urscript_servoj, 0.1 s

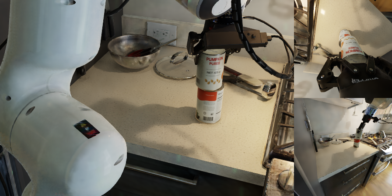R joints -24 14 13 -123 22 151 -57, 622 -92 189, 29 17 -94, -46 89 2, 76. Camera -367 -284 698, 79 30 -53, 35 -94 0
servoj([-0.4207, 0.2461, 0.2354, -2.1521, 0.3827, 2.6435, -0.9948])
rq_move(36)

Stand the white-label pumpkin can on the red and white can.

servoj([-0.4146, 0.2915, 0.2311, -2.1174, 0.3668, 2.6741, -0.9973])
rq_move(151)
